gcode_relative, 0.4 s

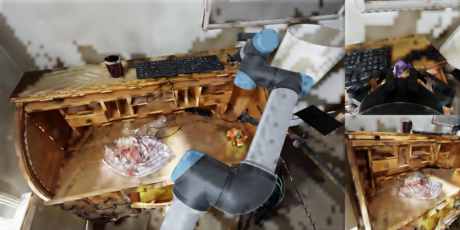R 835 -483 635, 72 -19 -67, -26 -97 0, 36. Camera 177 -14 1054, 66 -14 -74, -22 -98 -1

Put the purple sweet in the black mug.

G91 G1 X-10.4 Y3.4 Z16.9 A0.0 B0.0 C0.0 S0.1
